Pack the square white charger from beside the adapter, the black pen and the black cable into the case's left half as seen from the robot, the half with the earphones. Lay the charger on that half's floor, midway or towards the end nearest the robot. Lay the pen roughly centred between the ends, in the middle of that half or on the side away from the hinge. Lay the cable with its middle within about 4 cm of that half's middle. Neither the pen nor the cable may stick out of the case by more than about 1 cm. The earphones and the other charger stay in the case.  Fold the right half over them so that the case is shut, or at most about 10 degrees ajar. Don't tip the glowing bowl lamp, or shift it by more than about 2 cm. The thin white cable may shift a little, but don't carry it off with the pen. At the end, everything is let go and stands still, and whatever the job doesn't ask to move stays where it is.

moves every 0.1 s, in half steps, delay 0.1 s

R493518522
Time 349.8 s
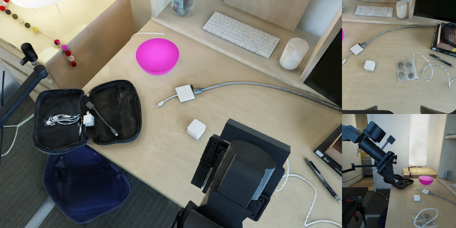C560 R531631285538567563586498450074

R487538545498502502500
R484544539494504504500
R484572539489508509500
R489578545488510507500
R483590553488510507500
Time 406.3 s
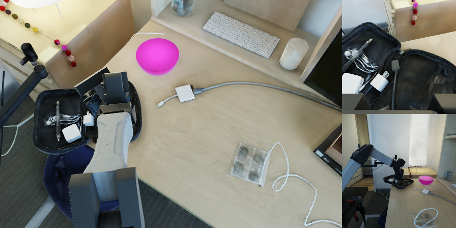C560 R453681349451569553574500567033

R486532497496504498500
R486528497
R486528495
R488536493494504498500
R487542489492504498500
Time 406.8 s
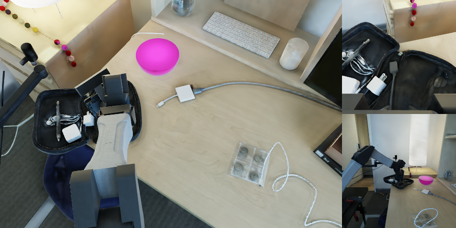C560 R452683351451568555574499567033

R489544487492504498500
R489538487494502498500
R489532485492502498500
R491532481490502497500
R491532481490502497500
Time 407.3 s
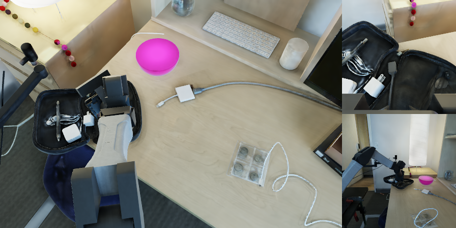C560 R451686352451567556574499567033

R491530483492502498500
R491528483492502498500
R491528483492502498500
R493528482492502498500
R495526482492500498500
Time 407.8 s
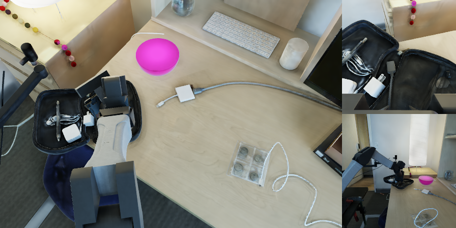C560 R451686352452568555575499566033

R497524484494500498500
R497522486494500498500
R497520486494500498500
R497520486494498498500
R497510488496498498500
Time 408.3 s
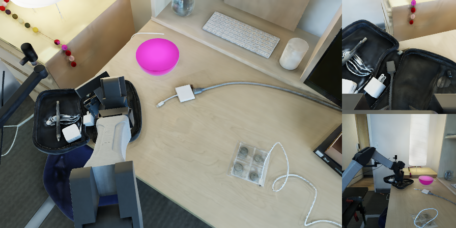C560 R451687352452568556576499566033

R497500490498498498500
R498490492500498500500
R496480494502498500500
R491482489
R485484485
R487492485500498500500
R489494489498498500500
R502478508
R511480513
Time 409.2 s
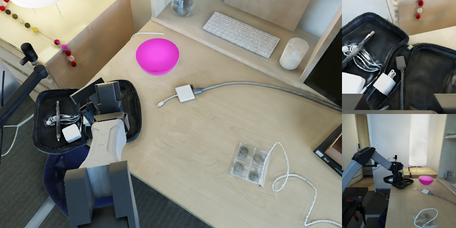C560 R447690348452571552574501567033

R511484513504502500500
R513490511
R513492511502502500500
R511486511
R511486513
R511486513
R511486513
R511486513
R511486513
R511486511
R507486512
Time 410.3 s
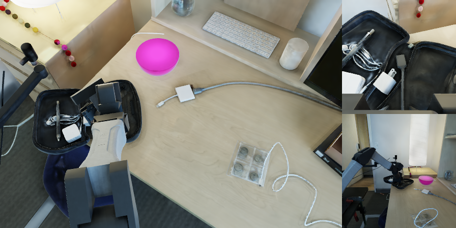C560 R447691347452571552574502567033

R505486510
R505486512
R505488510
R505488510
R502488508
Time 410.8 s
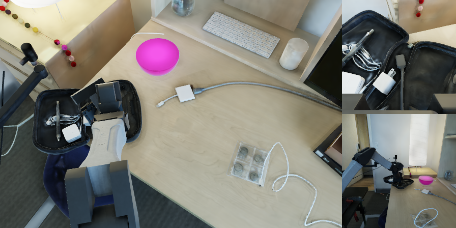C560 R448691348452571551574502567033

R500488508
R498490506
R498492504
R498494502
R498494502
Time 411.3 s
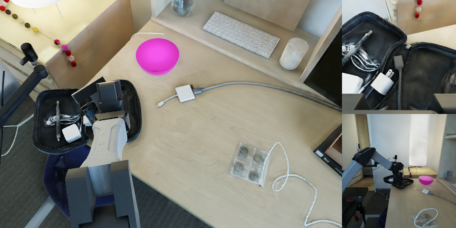C560 R448691348452571552575501566033

R498494500
R498494500
R498496500
R498496500
R498496500
R498496500
hold
R498496500502500500467
R498496500502500500467
R500498498500500500482
R500500496
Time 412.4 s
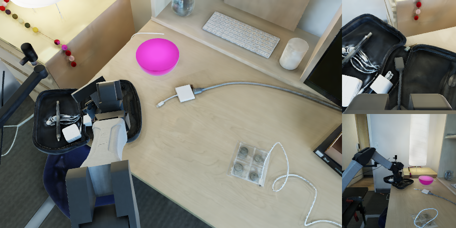C560 R448690349452570553575501567004

R500498496
R500500496
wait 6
R500478502504500502497
R500456506508500502497
R499432510514500503497
R497412514518500503497
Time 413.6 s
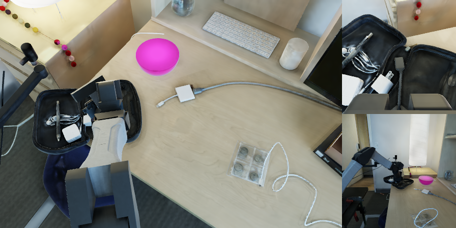C560 R448689349452570553575501567004

R483418513511506509497
R470434508501510516497
R460464506487516523497
R450476507482518527497
R440482510480520531497
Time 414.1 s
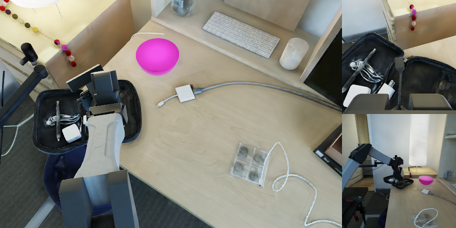C560 R447678349451567556577503563004

R436500506474520532497
R436520500468520534497
R436534500466520534497
R438540496464518534497
R438536496464518532497
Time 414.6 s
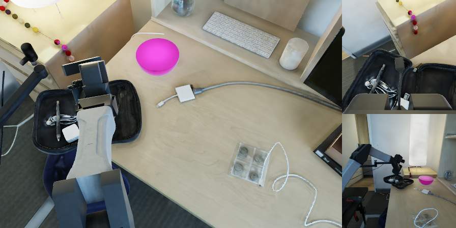C560 R437673350447565555583526549004

R436532496466518532497
R434528498468518532497
R440538496474514526497
R448546495479510519497
R458552495483506515497
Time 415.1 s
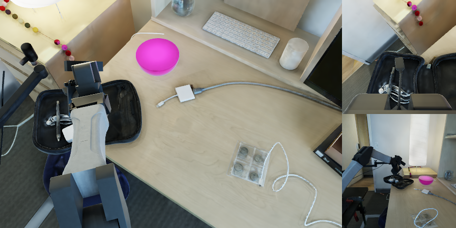C560 R428675349443565550582546534004

R468548496487502511497
R474550496490500507497
R476550495492500506497
R476552493492498504497
R477558487490498503497
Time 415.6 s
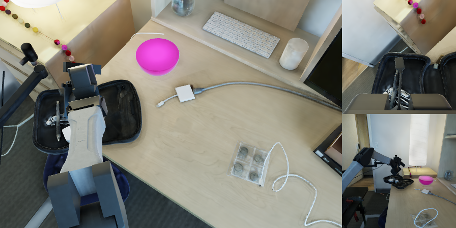C560 R424677350441563551581551531004

R479566485490498501497
R481568485490498501497
R485568483488498501497
R491566485488500501497
R493564486488500501497
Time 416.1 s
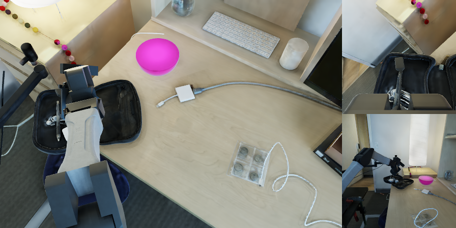C560 R422677350440562551580551532004

R493560486488500499497
R493558486488500499497
R493558488490500499497
R493550488490500501497
R495530490494500500497
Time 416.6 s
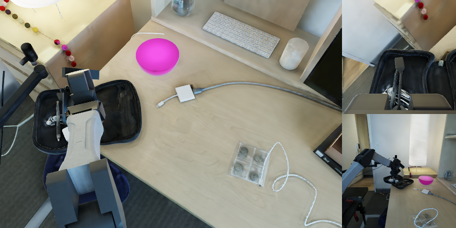C560 R422681349440563550580552530004

R498508496
R498494502
R498492502
R498494500
R498494500
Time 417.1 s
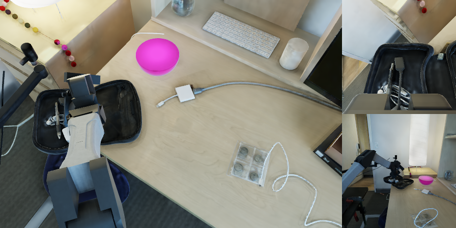C560 R421686347440565548580553529004

R500494500
R500494500
R500494500
R500494502
R500494502
R500494502
R500494502
R500494502
R500494502
R500494502
R500494502
R500494502
R500494502500500500519
R500494502500500500519
R500494502500500500516
R500494502
R500494504
R500494504
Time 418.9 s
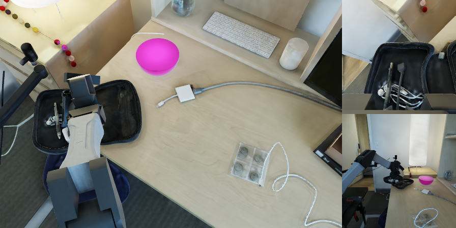C560 R421686347440565547580553529022

R500494504
R500494504
R500492504
R498494504
R500494504
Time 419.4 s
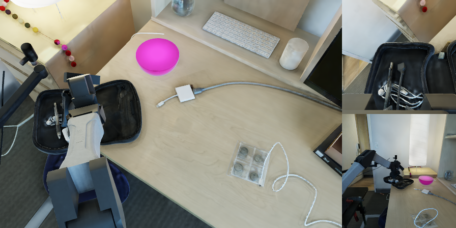C560 R421686347440565547580553528022

R500496502
hold
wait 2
R506490506502500500500
R513480509504500502500
R519466515508500502500
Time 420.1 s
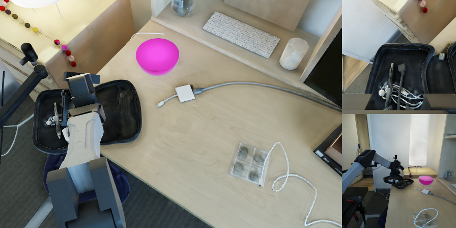C560 R421686347440565547580553529022

R521454517510500503500
R548446527518504499500
R568440534524508495500
R586448537527512488512
R598468530525514482512
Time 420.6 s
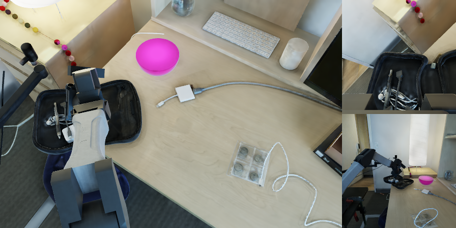C560 R426679352441561553580551531025

R602494524521516479505
R579514513513512481500
R579516511513514481508
R583508515517514481508
R595498518519518479505
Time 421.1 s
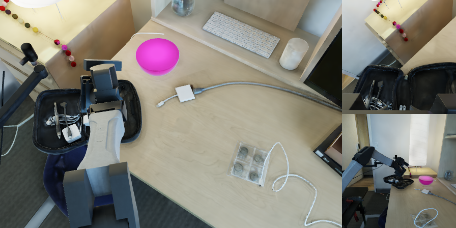C560 R440675357449557565586541531037

R581494513515514481500
R585494515515516481508
R587496517519516481507
R597498516519518479500
R581504507511514481500
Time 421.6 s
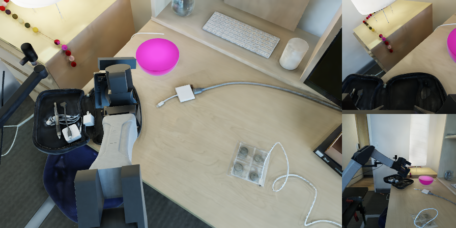C560 R455673363461551577592528528050

R583504509513516481507
R585500513517516481508
R587500511515516481500
R578518503507514484500
R564534498503512484500
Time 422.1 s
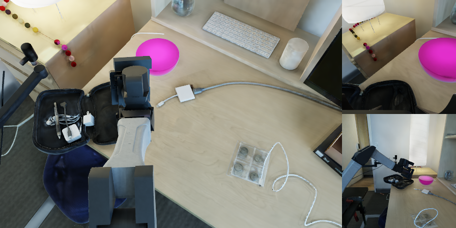C560 R467672367471545585595518523057

R537554490495508488500
R517574481489504491500
R511572481488502495500
R507584478484502495500
R503592478482502495500
